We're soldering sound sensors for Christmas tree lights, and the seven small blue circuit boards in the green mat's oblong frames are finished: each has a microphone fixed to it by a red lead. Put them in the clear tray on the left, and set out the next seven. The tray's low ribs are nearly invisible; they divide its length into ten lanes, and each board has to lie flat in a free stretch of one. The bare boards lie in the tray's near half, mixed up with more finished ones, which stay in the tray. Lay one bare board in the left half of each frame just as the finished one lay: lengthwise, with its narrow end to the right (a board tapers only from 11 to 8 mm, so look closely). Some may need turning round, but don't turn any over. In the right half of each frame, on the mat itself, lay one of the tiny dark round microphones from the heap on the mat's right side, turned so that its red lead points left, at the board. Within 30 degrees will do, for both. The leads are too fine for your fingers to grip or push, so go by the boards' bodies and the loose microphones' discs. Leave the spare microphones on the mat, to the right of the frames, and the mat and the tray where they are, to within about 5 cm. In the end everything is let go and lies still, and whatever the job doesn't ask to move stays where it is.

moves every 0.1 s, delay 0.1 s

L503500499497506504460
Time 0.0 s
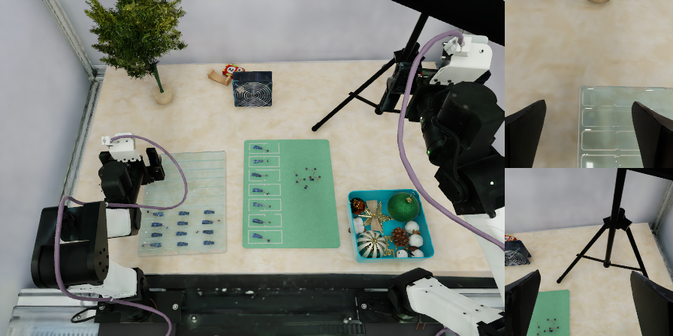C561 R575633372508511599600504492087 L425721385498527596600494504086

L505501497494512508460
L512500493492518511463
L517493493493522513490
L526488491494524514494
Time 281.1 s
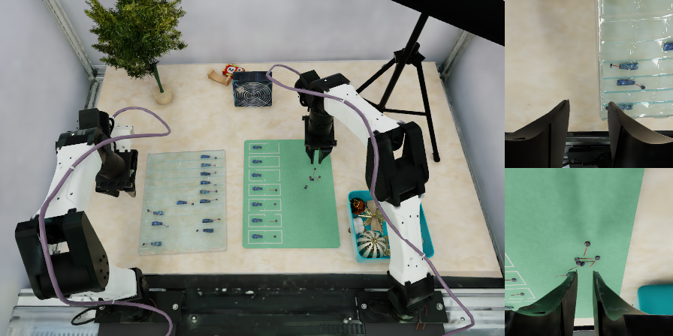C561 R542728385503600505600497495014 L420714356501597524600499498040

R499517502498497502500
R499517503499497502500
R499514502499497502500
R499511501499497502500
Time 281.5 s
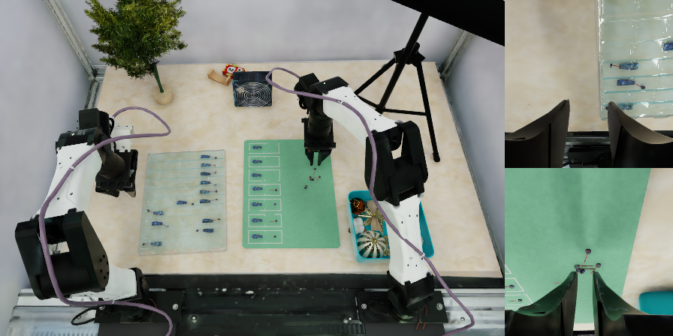C561 R542731385503600505600497495014 L420714356501597524600499498040

R498508502499497502500
R498507502499497502500
R499507502499497502500
R499506501499498502500
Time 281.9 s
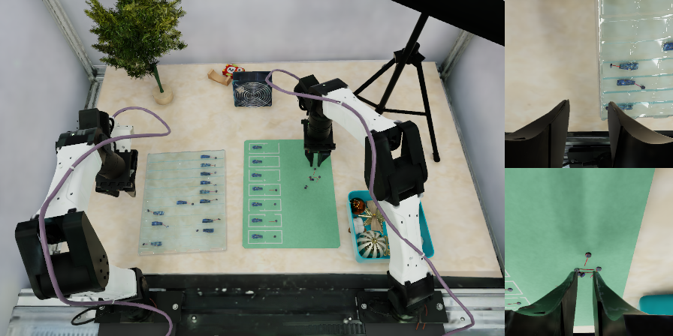C561 R542732385503600505600497496014 L420714356501597524600499498040

R500504501
hold
hold
hold
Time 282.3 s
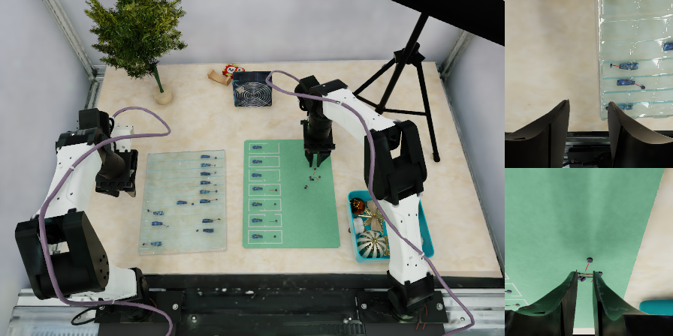C561 R542733386501600504600499498014 L420714356501597524600499498040

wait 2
R502504500
R503506500
R504508501
R503506502
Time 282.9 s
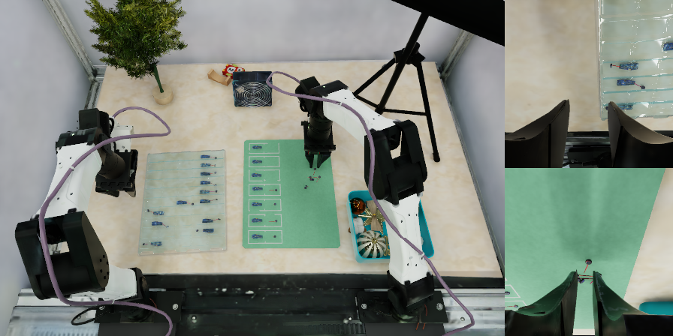C561 R542735385501600504600499498014 L420714356501597524600499498040

R501506503
R500506502
R500506501
R500505501
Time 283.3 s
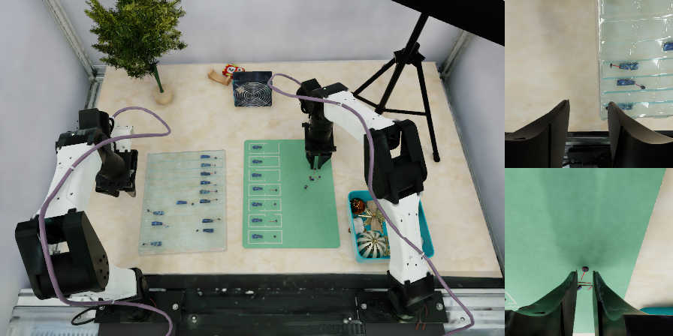C561 R543736386501600504600499498014 L420714356501597524600499498040

R500504502
R499502502
hold
hold
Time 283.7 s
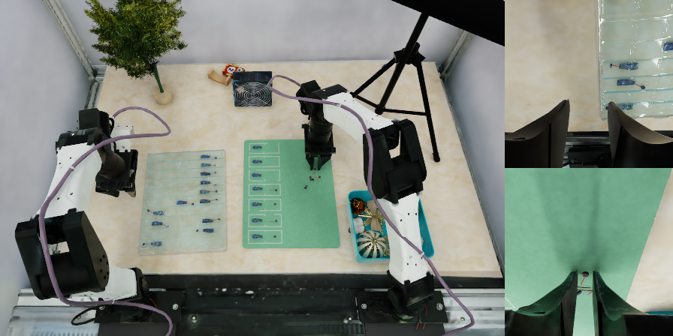C561 R543738386501600504600499498014 L420714356501597524600499498040

hold
hold
R500501500
R500502500
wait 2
R500500500500500500486
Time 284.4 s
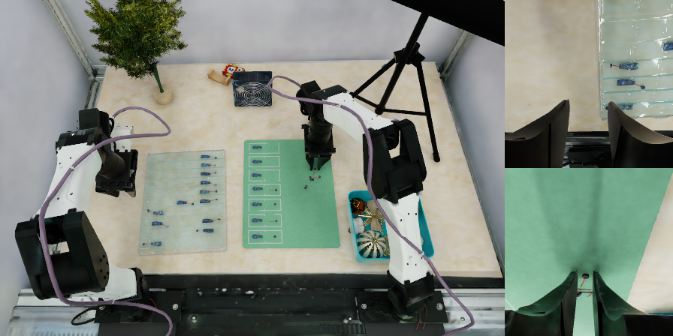C561 R543738386501600504600499498014 L420714356501597524600499498040

R500500500500500500486
R499500501500500500492
R498500501
R498500501
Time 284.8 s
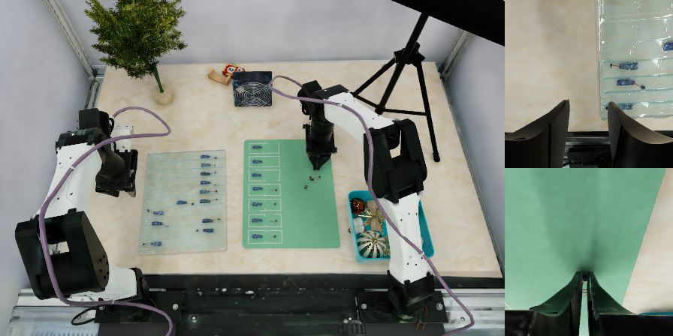C561 R544738386502600504600499498005 L420714356501597524600499498040

hold
R498493502
R498486503
R498476503
R498466502
R499469501501524502496
R500477498501547503496
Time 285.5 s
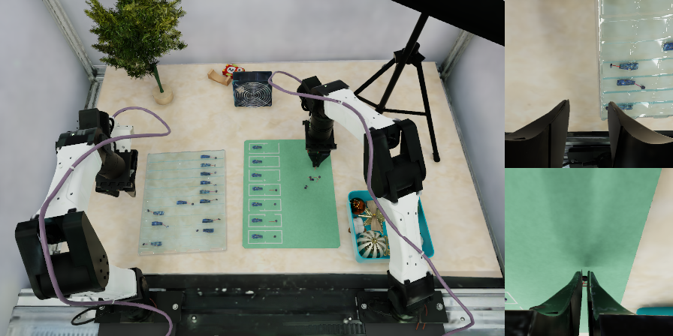C561 R543735387501600504600499497005 L420714356501597524600499498040

R501482497500568504496
R502482497501579504496
R495474500503568503496
R486468502504554501496
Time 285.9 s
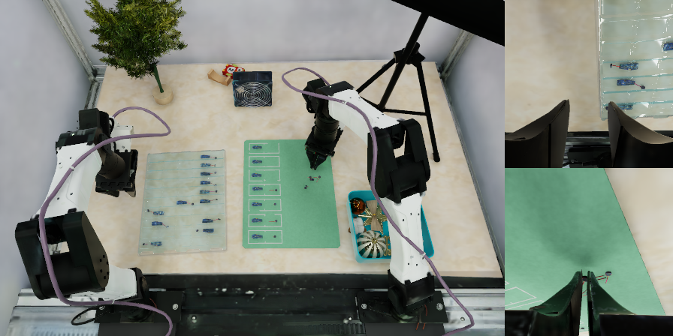C561 R543735385502600499584497446005 L420714356501597524600499498040

R472468500505538500496
R461472494503529499496
R457473492503523499496
R457476492503521498496
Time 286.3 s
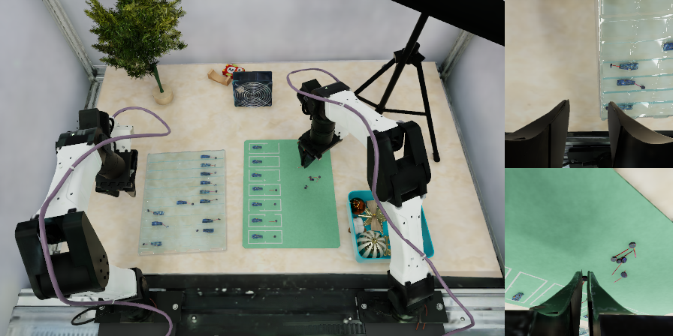C561 R537733384502600499561498421005 L420714356501597524600499498040

R461484491502522497496
R466490491500521496496
R473496492499523495496
R480497493498524495496
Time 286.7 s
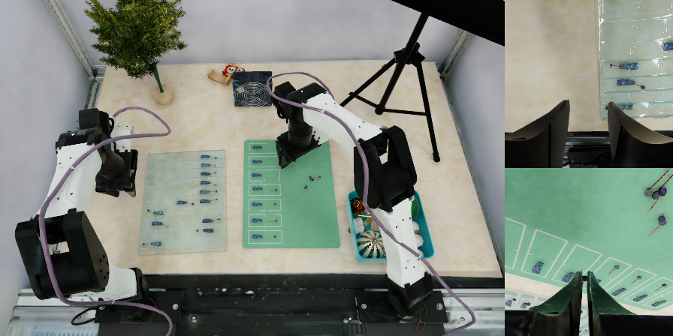C561 R519729381501600501546501411005 L420714356501597524600499498040

R492502496499520495496
R500505499500514496496
R505507501501509496496
R506510501501505496496
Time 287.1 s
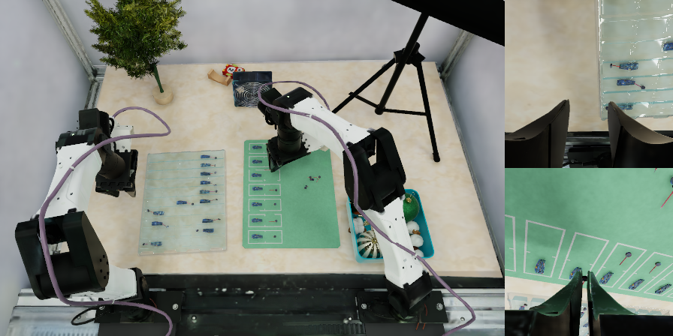C561 R514731380503600499532498405005 L420714356501597524600499498040

R507511499500504496496
R507509499500503496496
R507508499501502496496
R507508499501502497496
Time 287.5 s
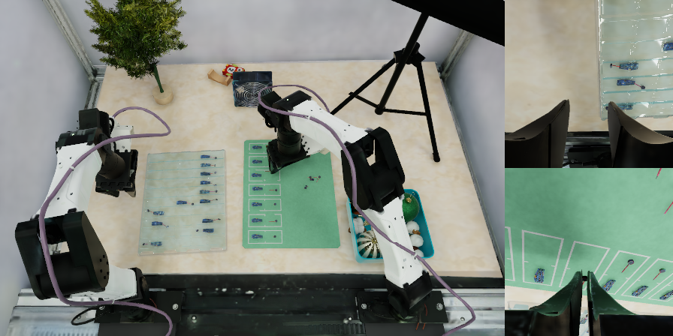C561 R515734380503600499530498405005 L420714356501597524600499498040

R507507499501502497496
R506504500501502497496
R506502501501502497496
R506502500501502497496
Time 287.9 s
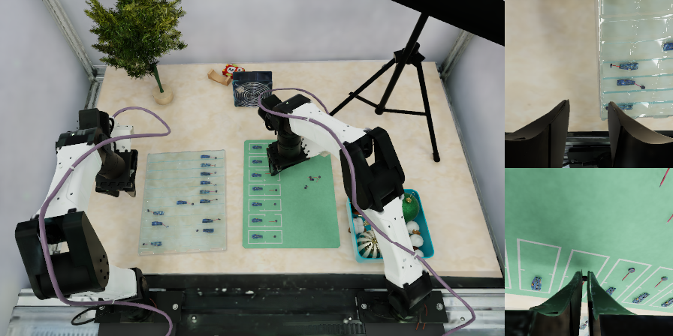C561 R515736380503600499530498405005 L420714356501597524600499498040

R507502499500502496496
R507502498500502496496
R507501498500502496496
R507500498500502496496
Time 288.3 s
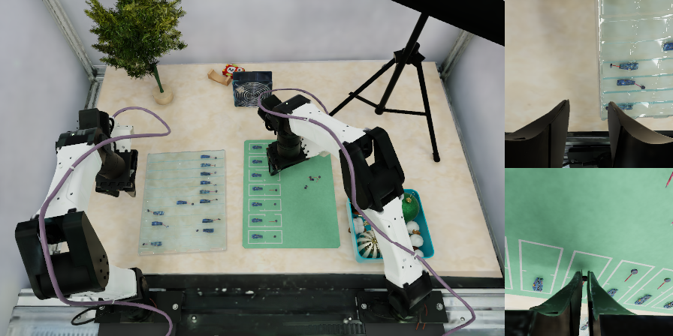C561 R514736380503600499530498404005 L420714356501597524600499498040

R507500498500502496496
R507500498500501497496
R505500498
R504499498
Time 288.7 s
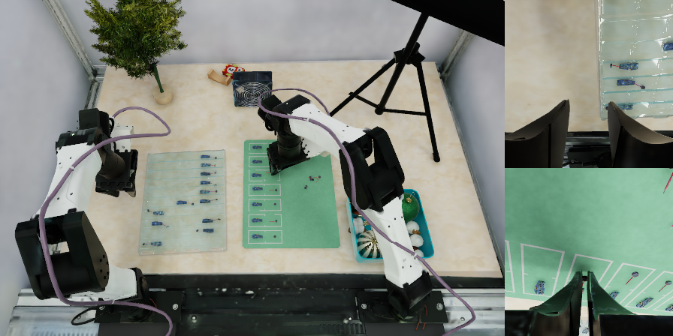C561 R515737380505600500528499404005 L420714356501597524600499498040

R502497500
R501496500
R500496500
R500496500
R500497500
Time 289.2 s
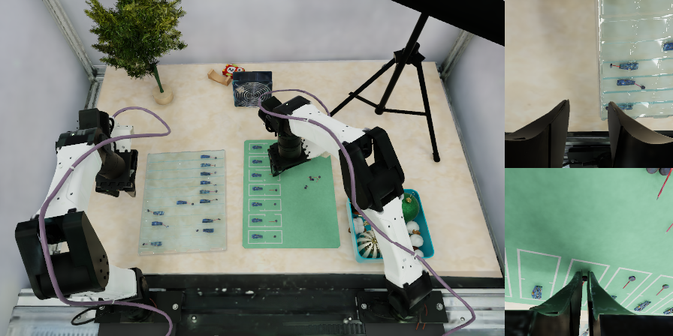C561 R516738380506600500528498404005 L420714356501597524600499498040

R499496501
R499497501
R499497501
R499497501
R499497501
R498498501
R498498501
R498499501
R498500501
R498500501
R498500501
R498500501500500500514
R498500501500500500510
R498500501500500500509
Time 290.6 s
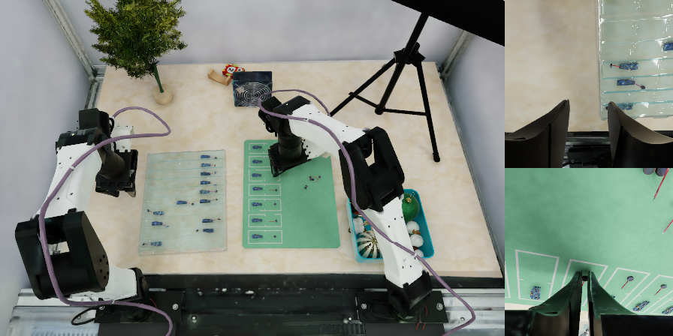C561 R516738379506600499528497404010 L420714356501597524600499498040

R498500502
R498500501
R498500501
R498494502501500501500
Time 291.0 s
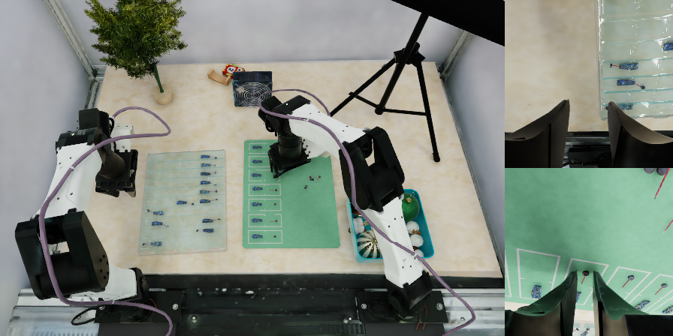C561 R516737380506600499528498404015 L420714356501597524600499498040

R498489502
R498479501
R498471500
R499477499499476500500
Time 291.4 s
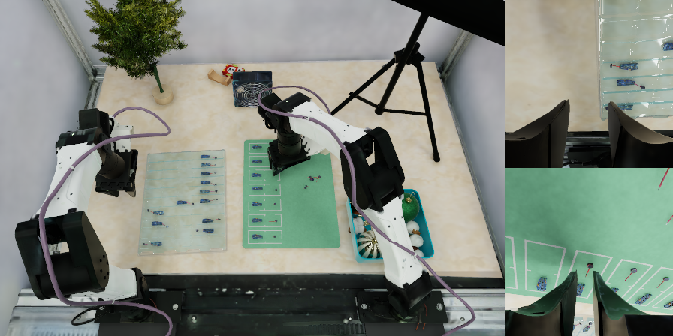C561 R515734381505600500528499404015 L420714356501597524600499498040

R501485496497453498500
R502494495496432497500
R504507492494420495500
R507516489492414493500
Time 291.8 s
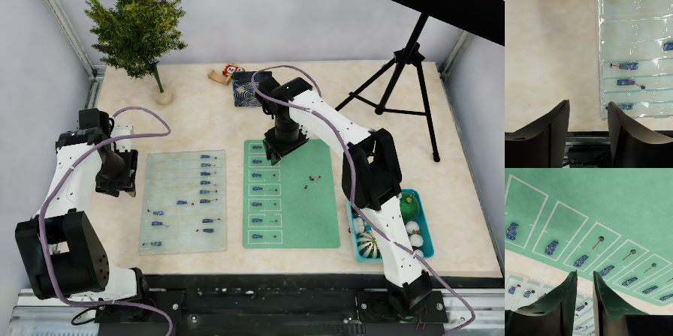C561 R514725384502600505560503420015 L420714356501597524600499498040

R508516488492411492500
R507507490494425494500
R508500491495439496500
R510499493496452497500
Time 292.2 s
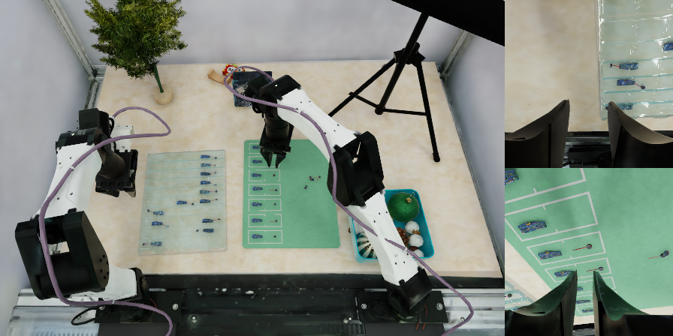C561 R514727382504600503598497481015 L420714356501597524600499498040

R510502496497460498500
R510507497497463498500
R509508497498465499500
R510508497498465500500
